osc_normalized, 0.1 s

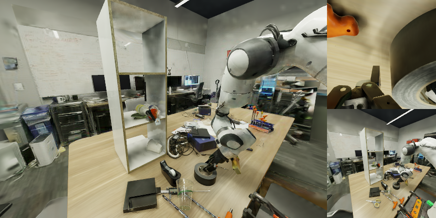R 505 -200 32, 50 24 -83, -44 90 -1, 51. Camera 162 370 601, 78 -55 -28, -58 -82 -1

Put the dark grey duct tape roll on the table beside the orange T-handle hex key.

[-0.028, -0.015, 0.081, 0.001, -0.004, 0.001, -0.64]
